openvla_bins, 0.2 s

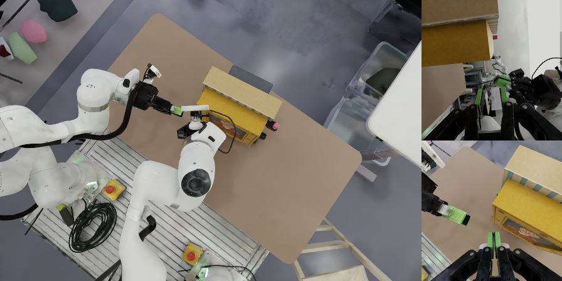R -43 -59 940, -3 -46 89, 100 -7 0, 0. L -108 -97 962, 93 35 -4, 1 -12 -99, 27. Camera 1267, 0 -14 -99

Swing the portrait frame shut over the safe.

126 132 126 128 128 128 1 128 128 128 128 128 128 84
